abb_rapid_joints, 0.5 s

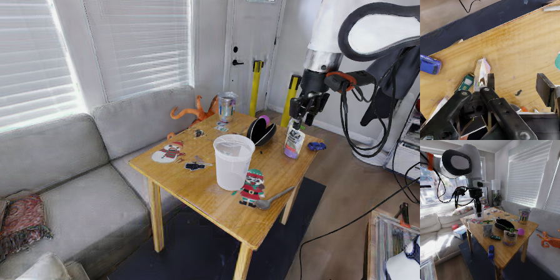R joints -8 -25 3 -130 0 106 21, 425 -43 163, 1 -1 -100, 45 90 0, 53. Camera 348 604 468, 46 -71 -53, -83 -55 2
MoveAbsJ [-8.3,-24.9,2.5,-129.6,0.1,105.8,21.2], vmax, fine, tool0;
g_MoveTo 52.6;

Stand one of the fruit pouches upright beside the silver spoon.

MoveAbsJ [-11.4,-20.6,0.5,-124.1,-0.7,103.8,25.2], vmax, fine, tool0;
g_MoveTo 51.9;
